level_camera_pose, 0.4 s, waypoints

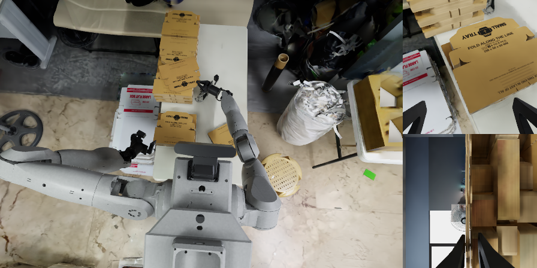R -5 1320 765, -87 0 50, 0 100 0, 14. L -290 1258 366, 39 60 70, 88 -1 -48, 90. Camera 1470, 1 95 30, 100 -1 0
R499830441413500550500600500014 L427814341539560570588499452090

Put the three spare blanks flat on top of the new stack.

R499830441413500550500600500000 L428815341538561569588499452090
